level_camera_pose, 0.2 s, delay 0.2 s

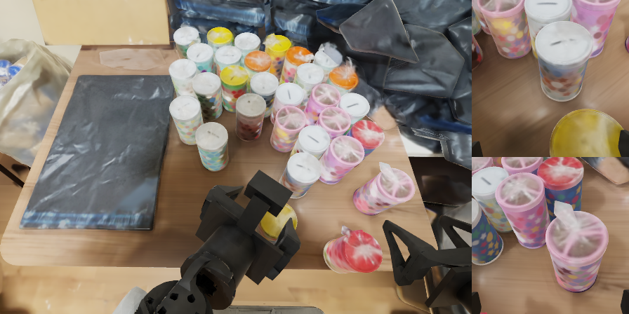R 265 357 65, -13 54 83, 99 11 8, 89. L 43 372 96, 47 59 66, 81 2 -59, 85. Camera 502, 1 90 44, 100 -1 0
R566589266487554583599511508089 L511593274547559566581502441085

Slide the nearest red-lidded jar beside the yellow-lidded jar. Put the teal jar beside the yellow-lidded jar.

R557592250481565573597500525089 L496591288528558577594499467086
